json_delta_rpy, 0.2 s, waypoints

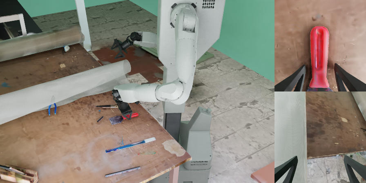R 446 -243 208, 80 1 -60, 31 -86 40, 89. L 348 290 15, -26 -10 -96, -32 95 -1, 53. Base. Camera 336 1878 1297, -3 -82 -56, -100 3 0

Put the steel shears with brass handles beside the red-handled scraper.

{"left": {"position": {"x": 1.1, "y": 0.4, "z": 0.4}, "rotation": {"roll": 0.1, "pitch": -0.1, "yaw": 0.0}, "grip": 0.61}, "base": {"forward": -0.1, "left": 0.0, "turn_left": 0.0}}
